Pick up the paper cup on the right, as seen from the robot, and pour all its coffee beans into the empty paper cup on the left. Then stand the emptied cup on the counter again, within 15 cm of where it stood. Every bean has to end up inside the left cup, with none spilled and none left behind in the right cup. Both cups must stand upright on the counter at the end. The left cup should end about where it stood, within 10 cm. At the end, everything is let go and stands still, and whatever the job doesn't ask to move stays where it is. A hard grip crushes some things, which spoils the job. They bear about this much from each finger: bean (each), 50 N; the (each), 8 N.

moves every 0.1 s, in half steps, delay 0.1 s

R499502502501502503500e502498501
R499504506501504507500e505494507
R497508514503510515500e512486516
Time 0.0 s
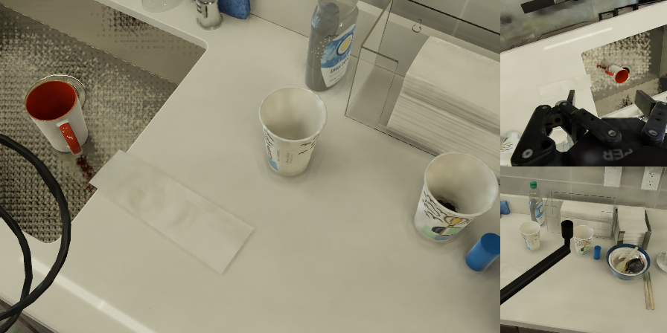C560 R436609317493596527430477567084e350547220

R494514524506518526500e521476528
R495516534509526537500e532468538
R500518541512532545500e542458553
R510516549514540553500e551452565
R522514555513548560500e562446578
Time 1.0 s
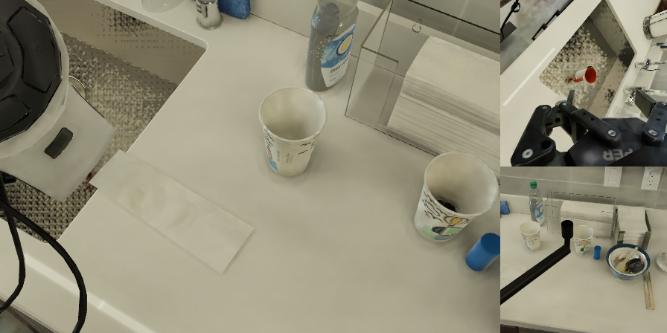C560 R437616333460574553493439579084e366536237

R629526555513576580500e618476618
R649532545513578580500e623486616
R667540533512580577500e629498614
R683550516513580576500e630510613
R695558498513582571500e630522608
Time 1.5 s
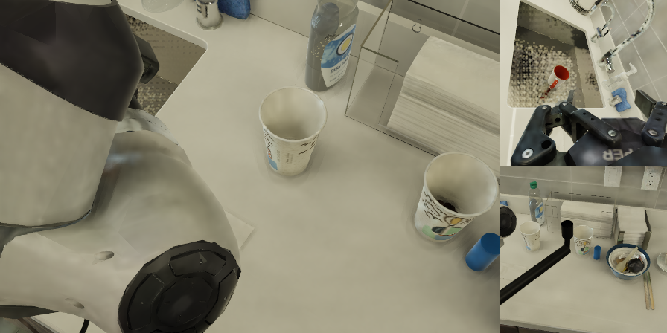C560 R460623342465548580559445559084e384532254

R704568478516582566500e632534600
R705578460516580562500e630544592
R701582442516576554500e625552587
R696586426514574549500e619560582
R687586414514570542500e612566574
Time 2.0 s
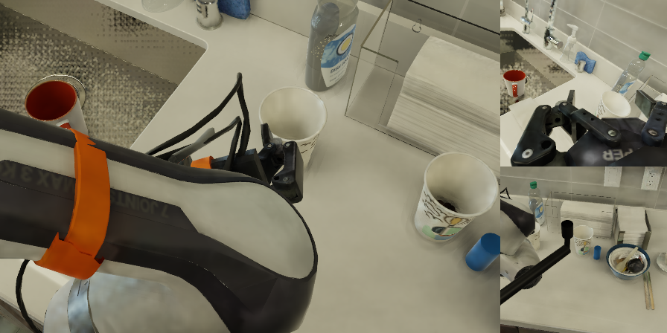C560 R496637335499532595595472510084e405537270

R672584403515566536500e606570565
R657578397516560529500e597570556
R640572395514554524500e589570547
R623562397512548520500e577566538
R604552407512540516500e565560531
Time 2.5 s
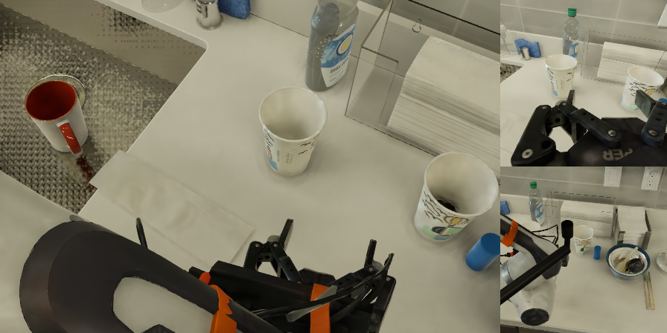C560 R524653316534529589594492467084e421548280

R585538421510532510500e554552525
R566526438510524508500e542544519
R548514458509516505500e532532513
R534502480507510504500e520522509
R523494492508504502500
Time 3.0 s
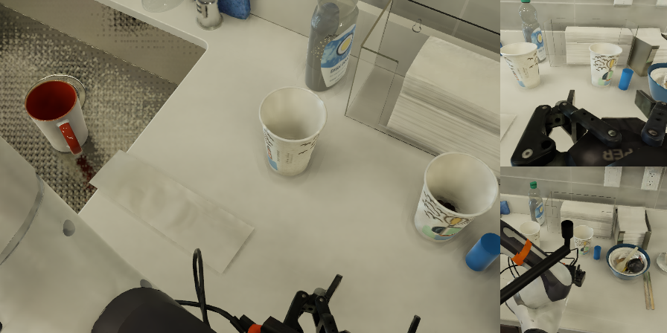C560 R535662302548530582587498450084e429555284

R517488498506502501500
R516486500507502499500
R514486499507502499500
R514488499507502499500
R510490499
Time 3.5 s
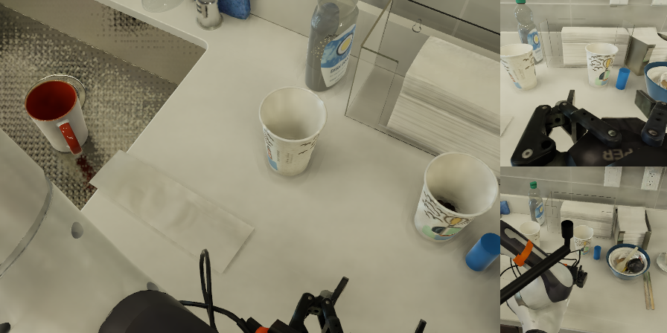C560 R537661302549529582586499449084e429556284

R508496498
R505498498
hold
hold
hold
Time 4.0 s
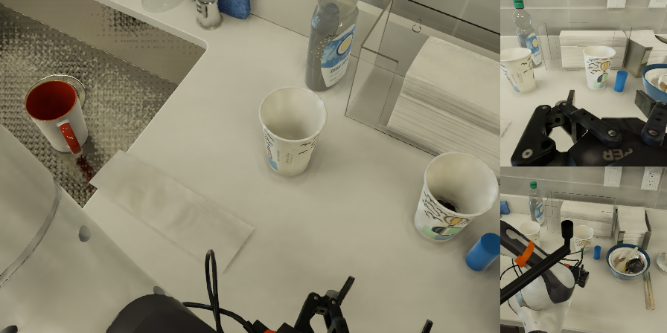C560 R538661301550528582586500448084e430557285

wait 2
R514506519
R532512538499500497500
R544520556497498496500
R553530566495498497500
R559536571492500498500
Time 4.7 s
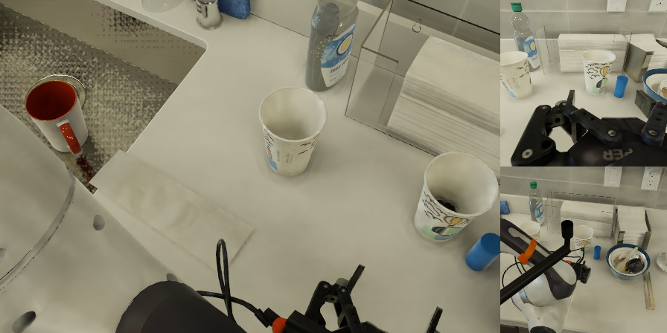C560 R542660306550525583586499449084e432559286

R565540572490502497500
R566540575490502497500
R567540578490502497500
R563538576489502499500
R560536577489502499500
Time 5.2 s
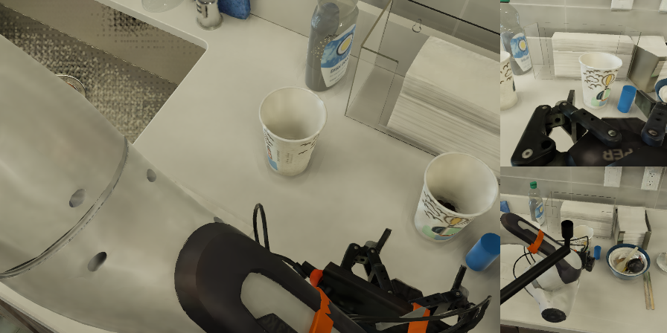C560 R552665319550524583586496450084e436567292

R558532573489502499500
R552530567490504497500
R543526554492504498500
R535524544492504498500
R530520537493504501500
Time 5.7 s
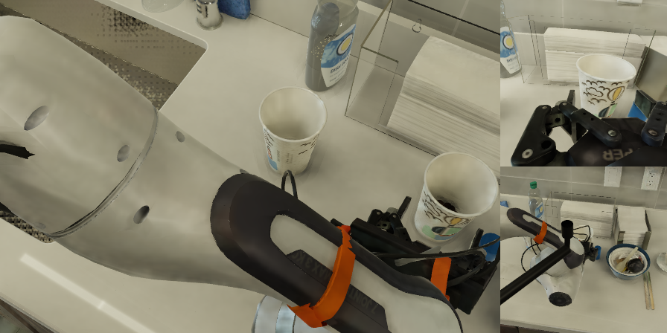C560 R560669332550525583586493450084e438574297

R526516532493504501500
R521512528493504501500
R519510524493504501500
R517510523495504502500
R515510522495504502500
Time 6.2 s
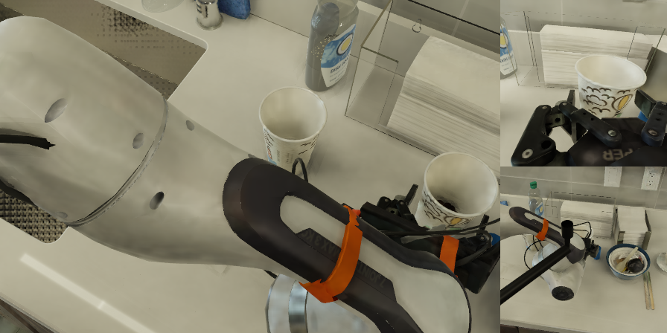C560 R563670336550525583587492450084e439577298

R515510522495504502500
R513510518493506501500
R511508513493506501500
R509508509493506501500
R506506506495504502500
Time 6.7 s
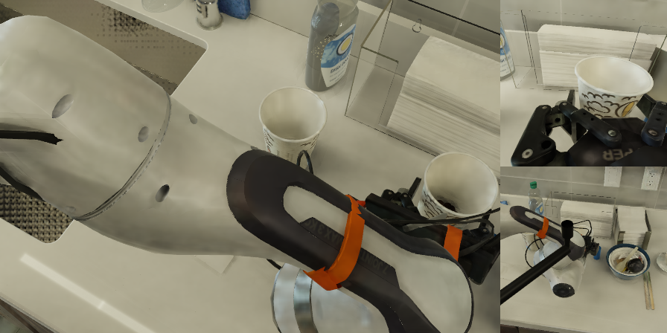C560 R564671339550525583586492450084e440579299

R505506503495504502500
R505506503495504502500
R504504505
R502502505
hold
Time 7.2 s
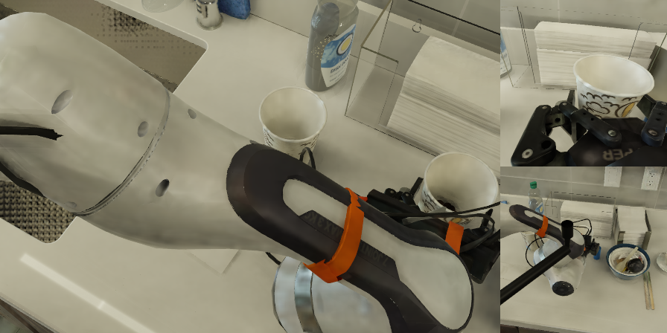C560 R565672340551527582586492449084e440579300

hold
hold
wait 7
R499498497500500500495
R498498499500500500495
hold
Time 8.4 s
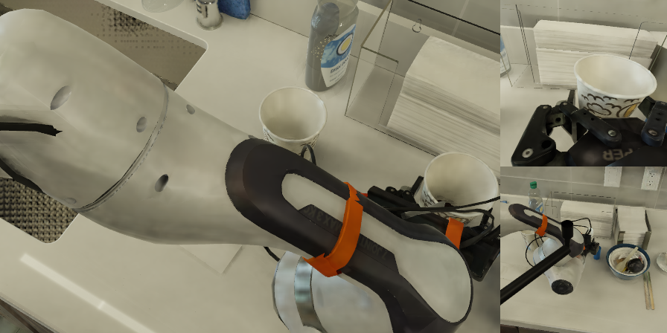C560 R565672340551528581586492449081e439579300

hold
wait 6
R497464501
R497430501
R496396500497500494500
R492378498491500488500
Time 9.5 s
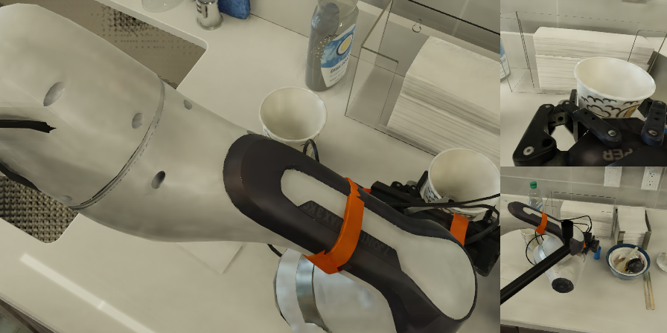C560 R566667340552526581585491449079e438577300

R478382502481498476500
R466394508474496465500
R448420515470492456500
R438442521467492452500
R430464523466492449500
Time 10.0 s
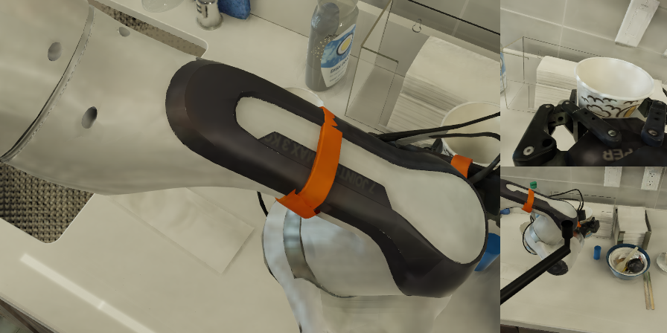C560 R565646342555525580583470452079e430565299

R427474524467494448500
R425482527470494447500
R423486528471494445500
R423488528471494445500
R426490526473496446500
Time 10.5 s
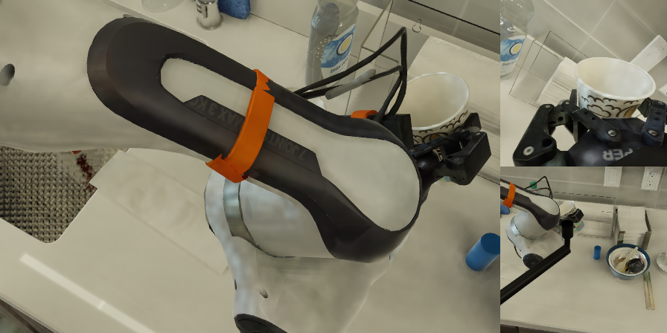C560 R553643349558522578571439465079e421558301

R446488516479498459500
R453488511483498461500
R461486508483496461500
R464484507485496462500
R472482505490496469500
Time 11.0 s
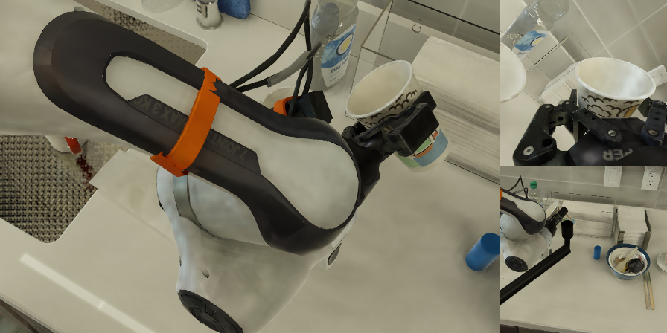C560 R544644354561519577555420476079e415554303

R477482505491496470500
R479480505492496468500
R479482505491496467500
R479482505491496467500
R484482505493496471500
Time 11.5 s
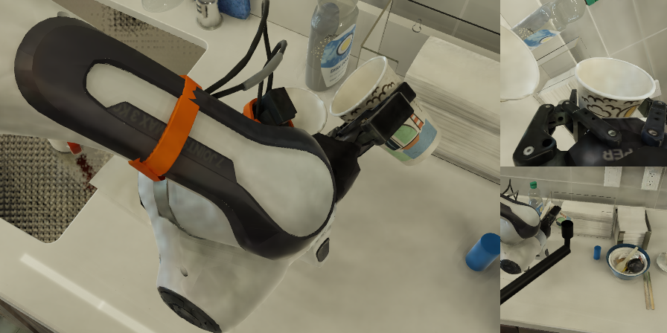C560 R540644356561515578543412483079e413554303

R485482503489496462500e497496496
R485482503485494453500e501500498
R490482501488496459500
R493484501495496472500
R498484499498498483500
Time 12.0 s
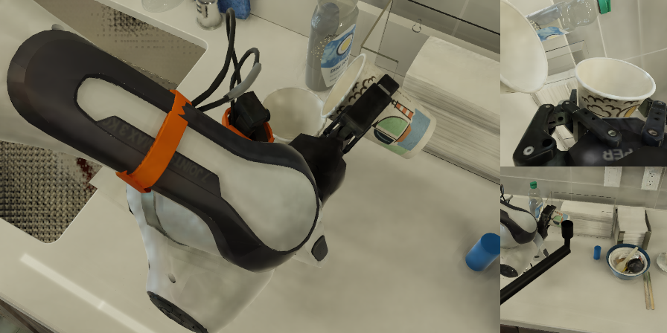C560 R537644357561510578527404491079e412554304

R501484498501500487500
R501484498500500488500
R501484498501500489500
R501488498500500491500
R502492496
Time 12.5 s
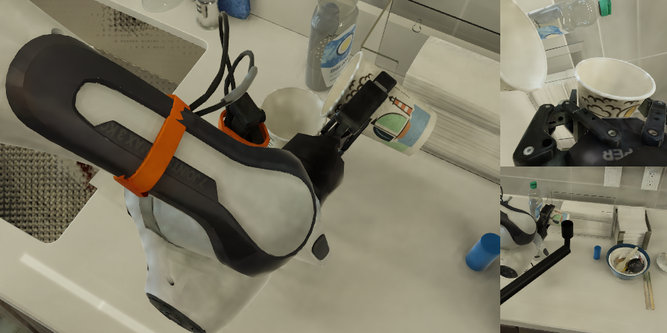C560 R536643358561508579523403492079e412554304

R502494496
R502496496
hold
hold
hold
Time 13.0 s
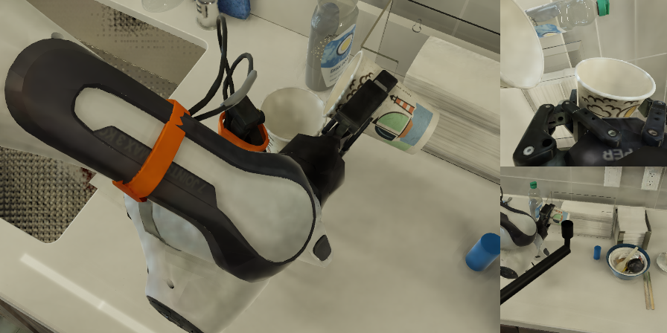C560 R537642357562506578520402492079e412554304

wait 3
R491500500494500485500
R482500499489500471500
R474500502485500462500
R468502508480500457500
R470502513481500460500e496500503
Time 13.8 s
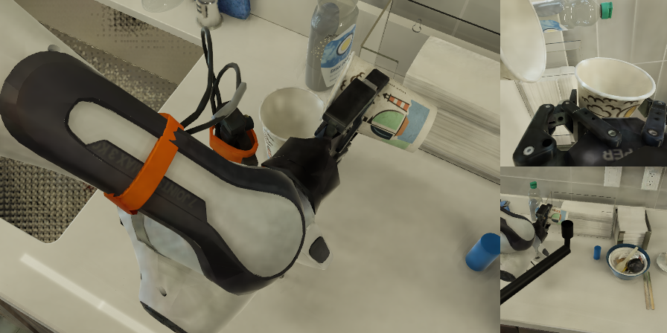C560 R535641357562502578507400497079e412553304

R473500515482500463500e500500500
R481500510487500470500
R487496507489500474500
R492496502493500480500
R495498502494500485500e510496485
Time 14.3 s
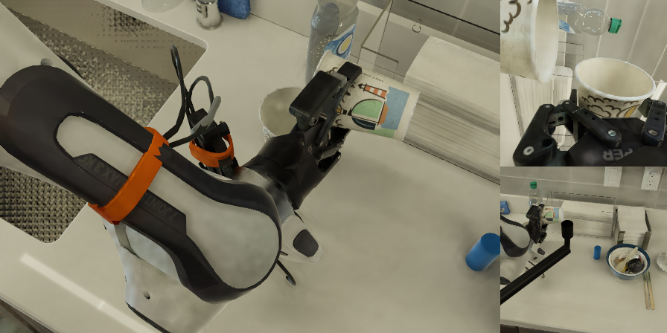C560 R531641359562496579486401506079e411553304

R496500503495500488500e514496483
R496500503497500489500
R496498503496500491500
R496500503496498491500
R494502503495498493500e510496482
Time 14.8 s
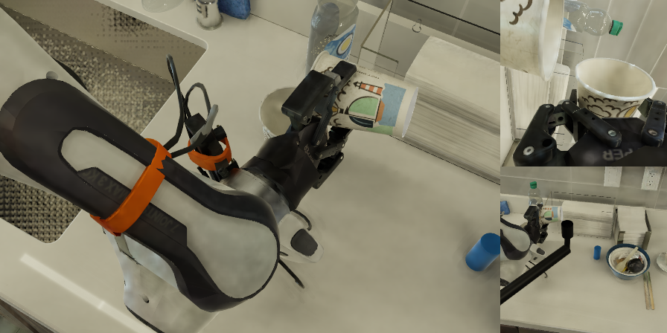C560 R530641359562493578478403509079e413553302

R494502503497498494500e512494482
R494502503497498494500
R494502503497498494500
R491502504495498493500
R491504504495498493500
